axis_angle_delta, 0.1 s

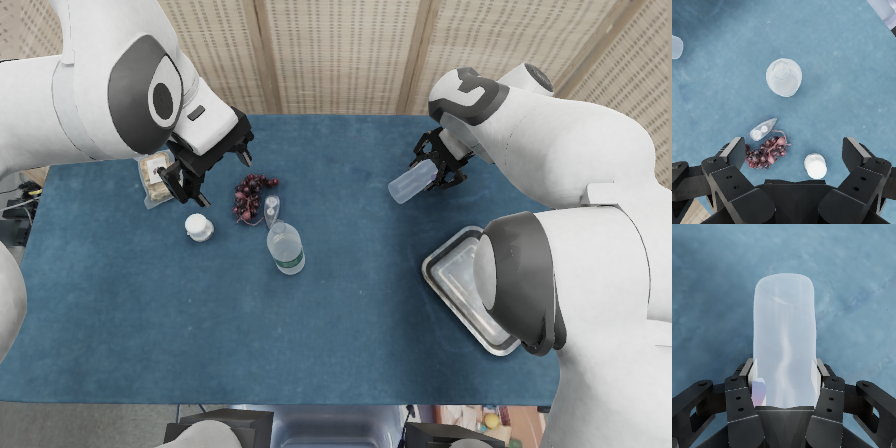R 621 -161 49, -10 42 -90, 76 62 20, 49. L 440 210 313, -9 -14 -99, -81 58 -1, 85. Camera 153 17 873, 37 2 -93, 6 -100 0

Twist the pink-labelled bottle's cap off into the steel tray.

right position: -1.0 0.8 2.8; rotation: -0.03 -0.57 0.82 6.0; gripper: 0.9
left position: 0.0 0.0 0.0
